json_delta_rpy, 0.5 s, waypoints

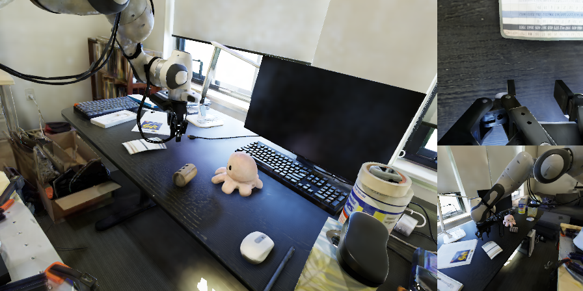R 691 243 28, -2 0 -100, 24 97 0, 49. Camera 43 -461 459, 73 53 -42, 64 -76 15

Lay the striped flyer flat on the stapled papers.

{"arm": {"position": {"x": -20.4, "y": 6.3, "z": -3.7}, "rotation": {"roll": 0.1, "pitch": -1.0, "yaw": 0.2}, "grip": 0.56}}
